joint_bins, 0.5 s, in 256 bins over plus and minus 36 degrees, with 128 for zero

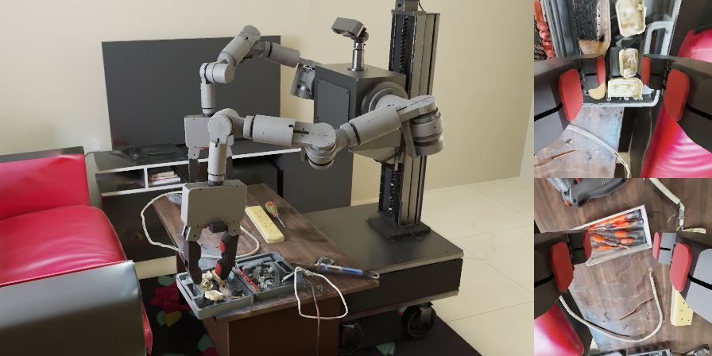R joints 17 87 136 60 130 -66 -40, 474 -245 108, -1 -1 -100, -99 17 1, 106. L joints -161 -96 139 -34 -42 89 -129, 623 302 53, 11 -1 -99, 99 11 11, 65. Camera 936 1683 870, -32 -88 -34, -94 34 0

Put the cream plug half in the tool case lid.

128 128 128 128 128 128 128 255 114 125 125 135 126 137 131 255
